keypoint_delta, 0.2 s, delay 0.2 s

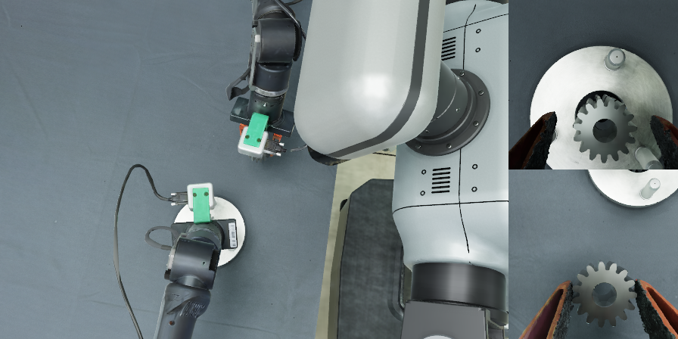R 10 890 334, -12 91 -40, -95 0 30, 42. L -86 941 191, -3 91 42, 100 -1 8, 66. Camera 991, 0 95 31, 100 0 0

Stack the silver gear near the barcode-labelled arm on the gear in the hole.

R500500500489500504512500496 L499476494494499500503499500
